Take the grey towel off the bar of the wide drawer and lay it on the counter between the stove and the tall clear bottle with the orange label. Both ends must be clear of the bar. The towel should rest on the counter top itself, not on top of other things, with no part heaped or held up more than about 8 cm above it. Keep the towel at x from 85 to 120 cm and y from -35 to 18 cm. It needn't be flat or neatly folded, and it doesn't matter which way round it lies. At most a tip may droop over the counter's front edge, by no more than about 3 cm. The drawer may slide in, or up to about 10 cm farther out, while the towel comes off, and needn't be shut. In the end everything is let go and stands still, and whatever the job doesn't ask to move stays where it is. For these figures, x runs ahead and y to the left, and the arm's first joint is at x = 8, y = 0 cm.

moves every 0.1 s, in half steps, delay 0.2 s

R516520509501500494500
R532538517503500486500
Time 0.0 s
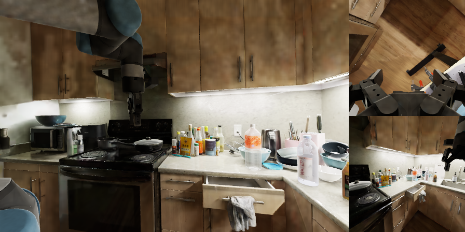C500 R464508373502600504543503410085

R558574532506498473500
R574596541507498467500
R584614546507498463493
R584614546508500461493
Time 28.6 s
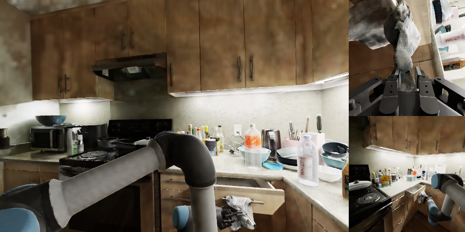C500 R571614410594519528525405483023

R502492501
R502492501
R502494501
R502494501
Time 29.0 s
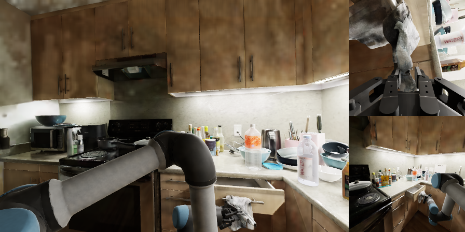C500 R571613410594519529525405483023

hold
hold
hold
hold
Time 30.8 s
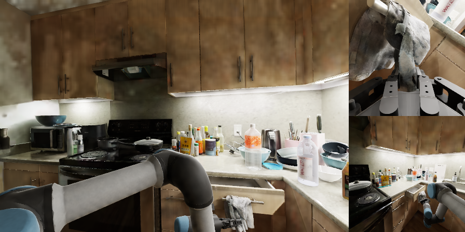C500 R574630421595514527531450419023

R498526529535506510490
R497522521527504508490
R496516511514502503490
R496512507
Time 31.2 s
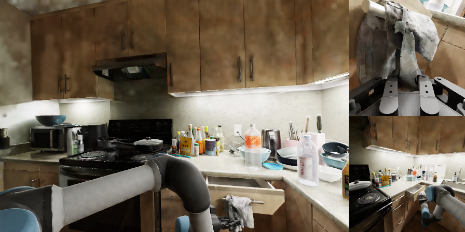C500 R575634426595514526529472409023

R495510502500500500524
R495508502499500502524
R495508502499500502524
R494508503500500500513
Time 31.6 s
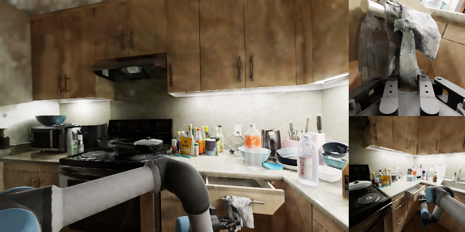C500 R575634426596513526529474408033

R496504503
hold
hold
hold
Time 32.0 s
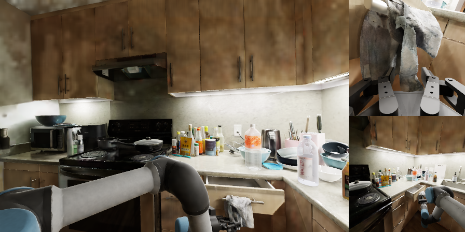C500 R574635427595513526529474408047

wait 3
R500502500500488500500
R499504502500476500500
R498506504500458500500
R500504504500448500500
R501500503500454500500
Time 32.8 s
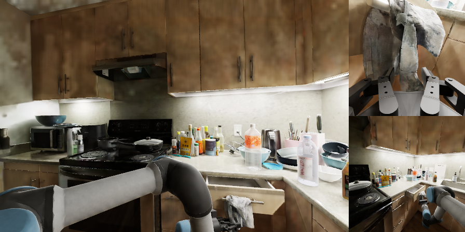C500 R574636427591514539541474413047

R502498501500468500500
R503496499500486500500
R506496497
R505494496
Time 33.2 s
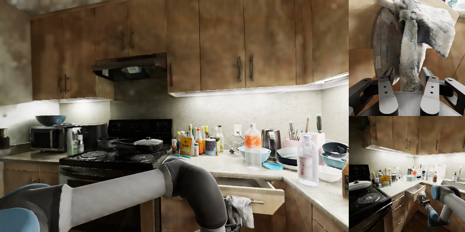C500 R573637428579514559561475425047

R504494497
R504494497
R505494498
R503496499
hold
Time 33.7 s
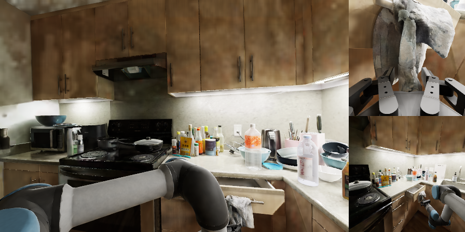C500 R574637428579514559561475425047

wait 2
R497496501502492501500
R496494500504484502500
R491488500505472503500
R489486499507464504500
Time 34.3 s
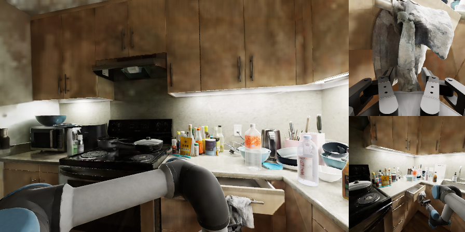C500 R573636428576514563564475427047

R489488499504468505500
R492492498504478505500
R496496498501490503500
hold
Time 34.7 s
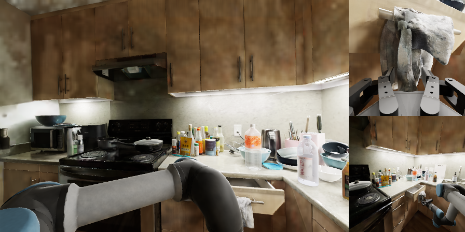C500 R571634428563514577577479440047

hold
hold
hold
R500502500500500500468
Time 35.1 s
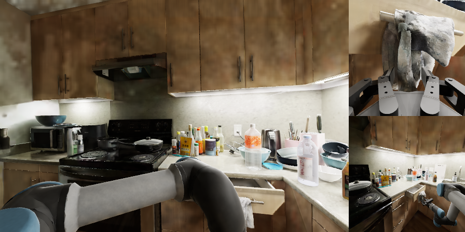C500 R571634428561514578579480442047

R500502500500500500468
R500502500500500500469
R500502500500500500484
R500502500500500500491
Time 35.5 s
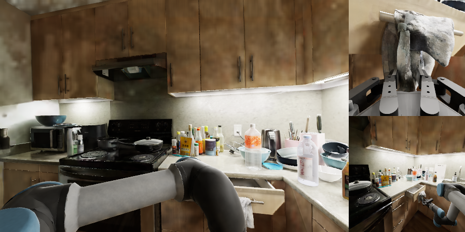C500 R571634428561513578579480442024

R500502500500500500491
R500502500500500500491
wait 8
R499496493494506494490
R499492486486512488490
R498488478477518480490
